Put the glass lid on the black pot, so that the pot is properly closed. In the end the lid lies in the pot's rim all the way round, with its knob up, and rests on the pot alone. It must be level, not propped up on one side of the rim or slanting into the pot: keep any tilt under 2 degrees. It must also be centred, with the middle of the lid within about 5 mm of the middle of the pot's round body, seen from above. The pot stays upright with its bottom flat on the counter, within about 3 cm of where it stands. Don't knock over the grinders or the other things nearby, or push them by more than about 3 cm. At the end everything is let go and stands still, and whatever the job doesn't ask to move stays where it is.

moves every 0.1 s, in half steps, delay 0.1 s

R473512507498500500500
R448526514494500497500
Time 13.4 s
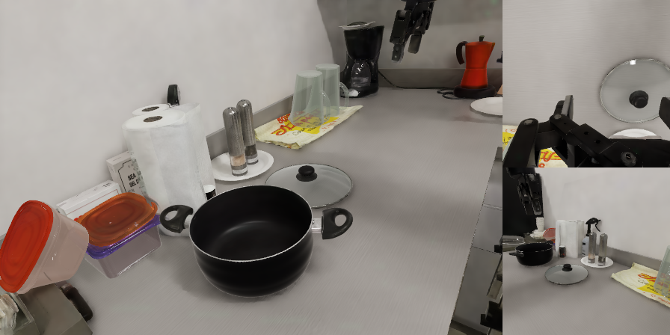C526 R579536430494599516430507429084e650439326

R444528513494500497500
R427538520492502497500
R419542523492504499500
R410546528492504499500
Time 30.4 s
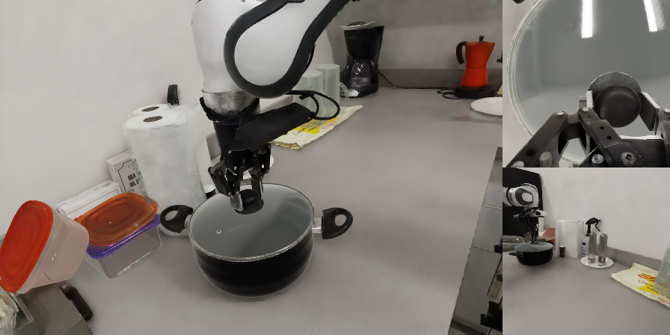C526 R488582375501600499429500429046e590463345

R499508506
R499508506
R499508506
R500504502500500500514
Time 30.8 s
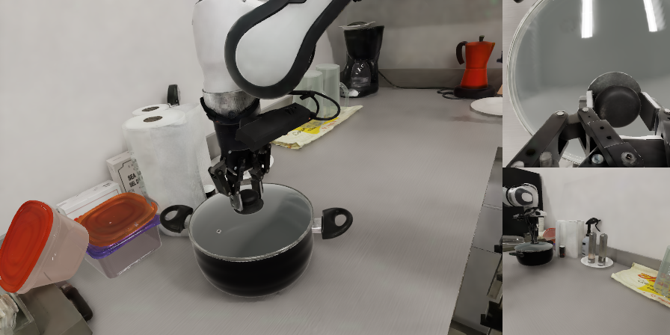C526 R488582375501600499429500429046e590463345

R500500500500500500513
R500500500500500500513
R500500498498500500508
R499500490
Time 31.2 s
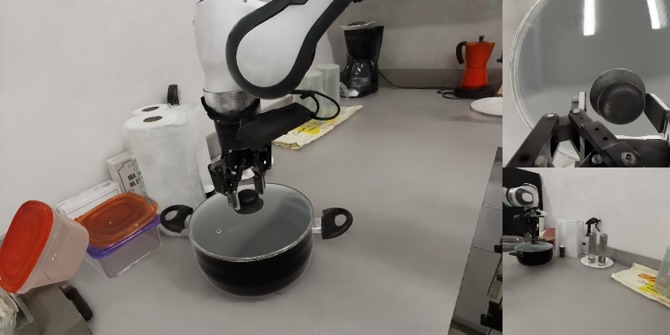C526 R488581376501600500429501429059e590463345

R499500488
R499500488
R499500488
R499500488
R499500488
R499500488
R501500492
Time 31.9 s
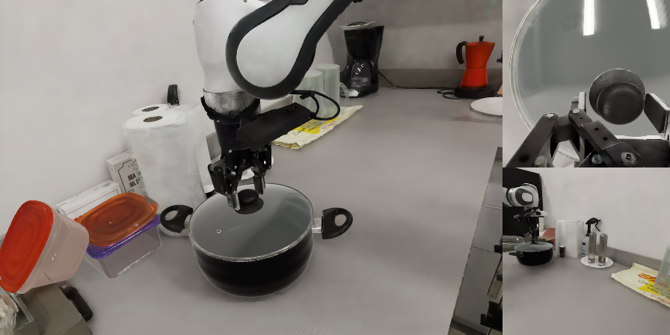C526 R487582376501600500429500429059e590463345

R500500496
hold
hold
R502500498498500500460
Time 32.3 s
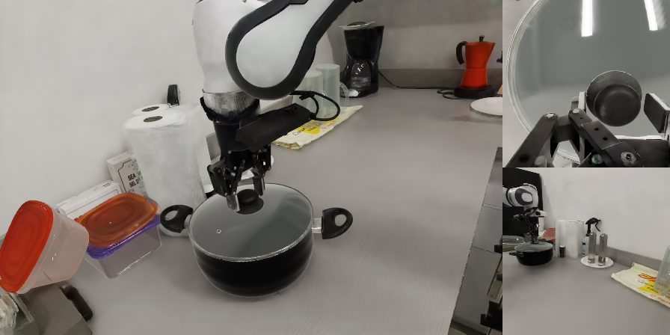C526 R487582375501600500430500429059e590463345

R502500500500500500460
R500498500500500500460
R500498500500500500460
R500498500500500500460
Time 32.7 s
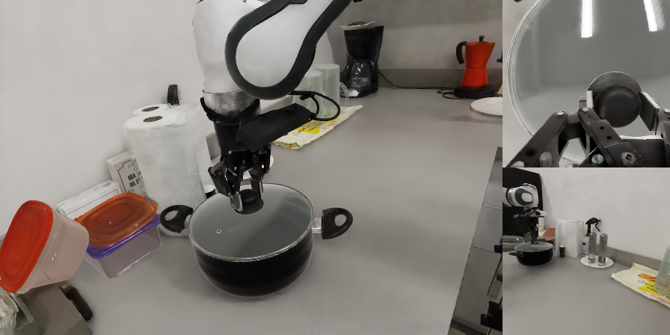C526 R487582375501600499429500429046e590463345

R500498500500500500460
R500498500500500500460
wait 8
R498496502496500498490
R496494503495500493490
R491496507495500495490
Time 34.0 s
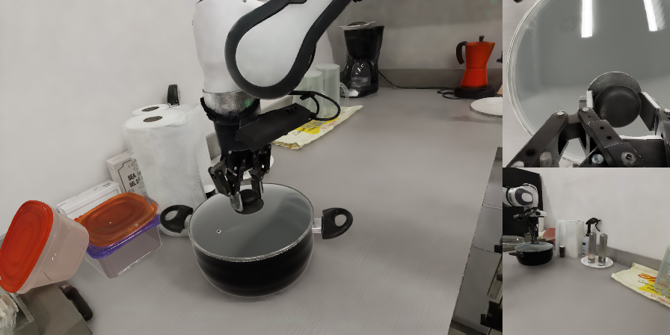C526 R488582375502600499429500429046e590463345

R484498512
R476504513500498502490
R476508513503498504490
R479512510505498507490
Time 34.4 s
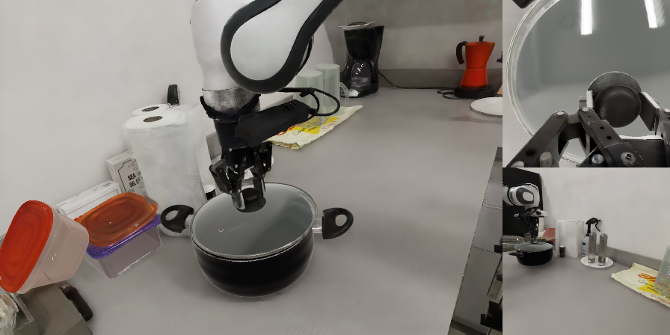C526 R489581375504600497429500430046e590463346

R481514510507498509490
R481514510507498509490
R483512510507498507490
R485510510507498507490
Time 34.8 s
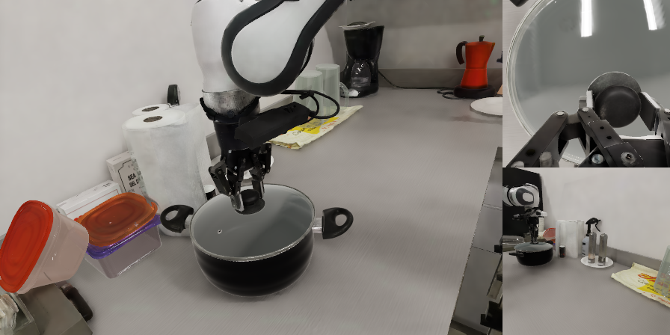C526 R488582375503600497429500430046e590463346

R484510512507498507490
R485510510507498507490
R485510510507498507490
R487510510507498505490
R489510511505498505490
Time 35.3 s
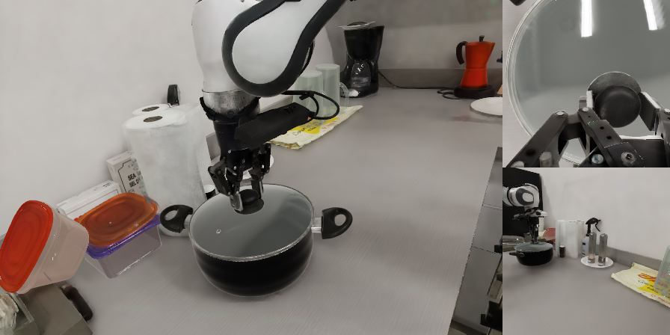C526 R487582375501600497429499430046e590463346

R500500500500500500490
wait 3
R500490500495500493490
R502478500491500489490
R498454502491500489490
R492432503491500491490
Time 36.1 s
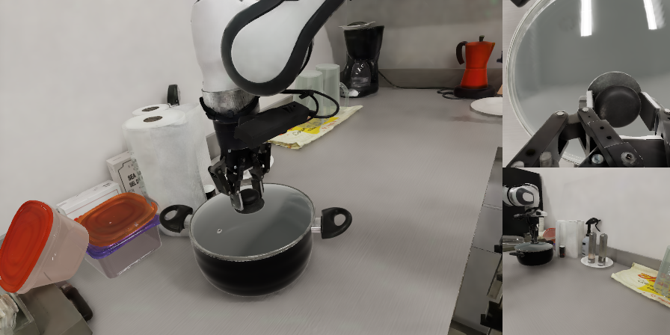C526 R488581375503600497429500430046e590463346

R486438502492500497490
R486452498494500499490
R493468495
R497478494494498497490
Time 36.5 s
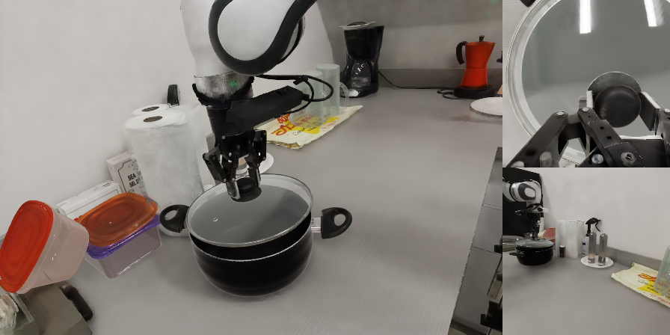C526 R487576376505600496429501430046e590463346

R499480494494498497490
R499478494
R497480496
R496486498
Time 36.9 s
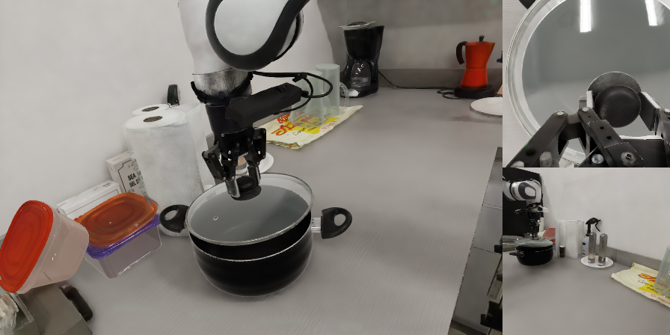C526 R487574375506600494429500430046e590463346

R498492500
hold
hold
hold
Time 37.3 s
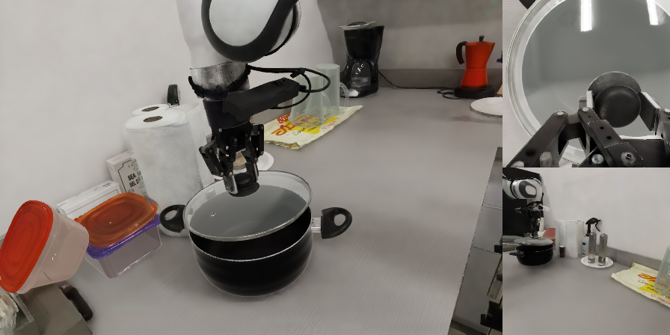C526 R487573375506600493429500429046e590463346

hold
R504512500
R506524503
R504532502
R502538504
R495534505
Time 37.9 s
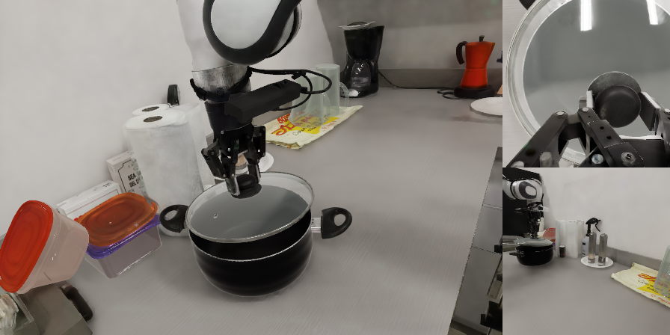C526 R488574375507599493429500429046e590463347

R491530507
R489524507
R487520509
R487518509
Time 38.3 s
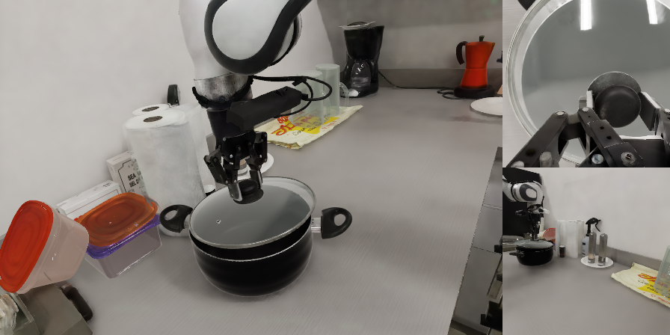C526 R488577376508599492429500429046e589464347

R485516510
R483518510
R483520510
R483524510505500507490
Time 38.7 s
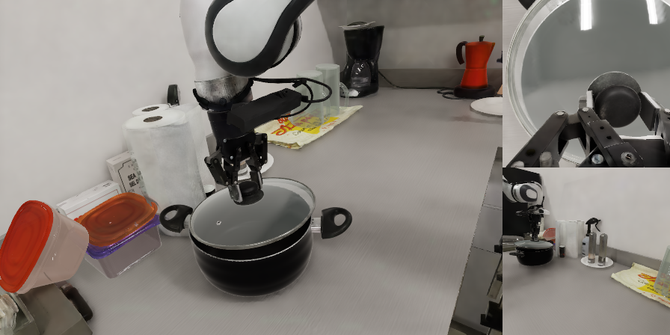C526 R488578376508599492429500429046e588465347

R483526508507500509490
R487526507509500511490
R493526505511500509490
R498524504511500509490
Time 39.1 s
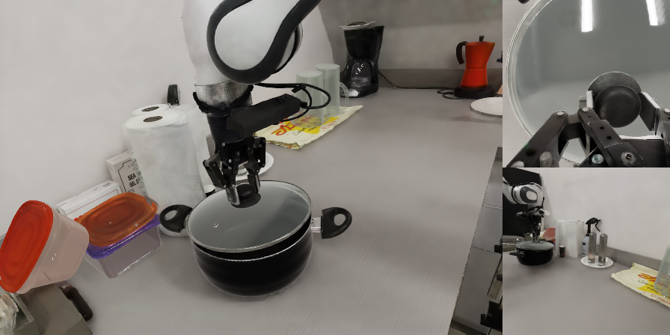C526 R486580376505600493429499429046e588465347

R500520504513500510490
R502516504511500507490
R502510504511500505490
R501508506509500505490
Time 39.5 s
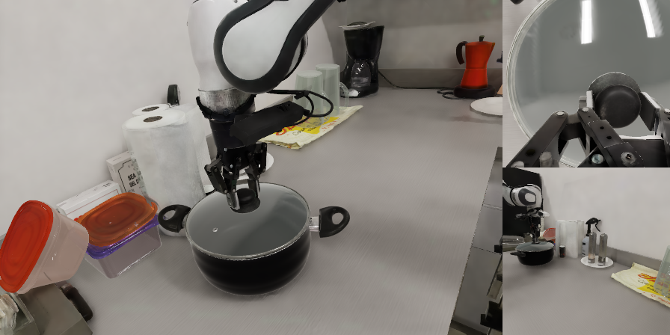C526 R486582376502600495429498429046e588465347

R501508506510500503490
R501508506510500503490
R501508506510500503490
R501508506508502503490
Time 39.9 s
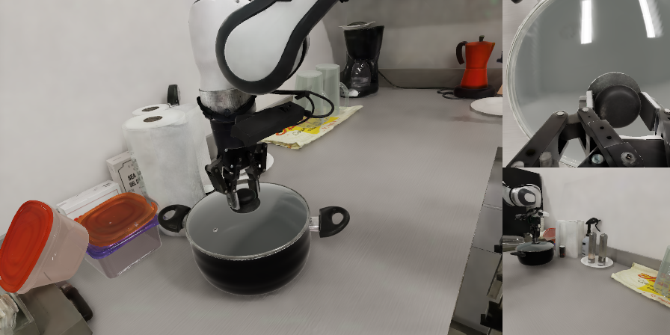C526 R486582376502600496430498429046e589465347

R501506506506502503490
R503506506
R503506504
R503506504
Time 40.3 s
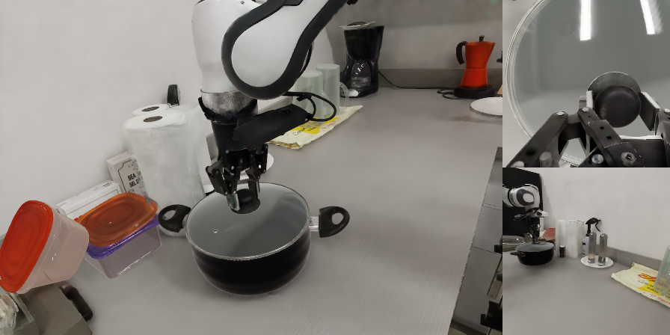C526 R486582376500600498430499429046e589464346

R503506504
R503506504
R503506504
R503506504
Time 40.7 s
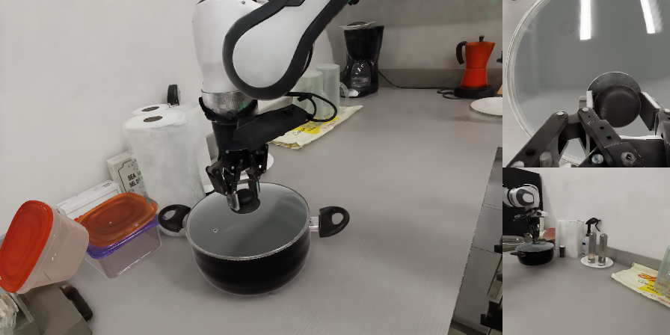C526 R486582376499600499429499429046e589464346

R503506504
R502502502500500498539
R500498500500500500539
R500496500500500500539
R499496494498500500531
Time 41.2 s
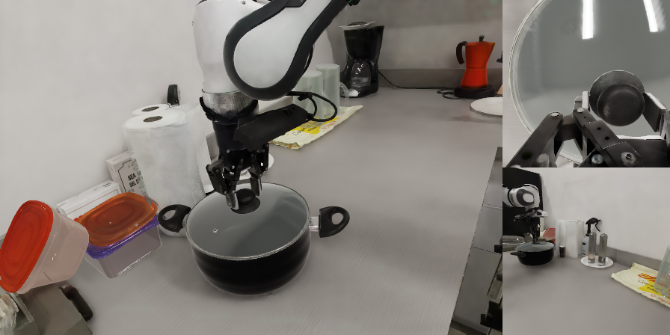C526 R486582377500600500429500430057e589464346

R495468487498498500523
R496440485498498502515
R500392482498498500507
R509354479
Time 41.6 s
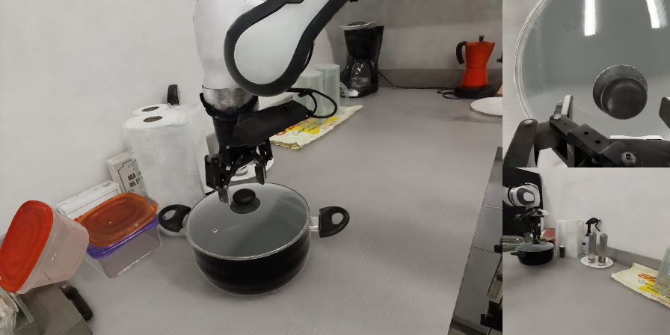C526 R486579379499600501428500430084e591462346

R523332473
R536326468496496500500
R532376468494496499500
R524428469494496497500
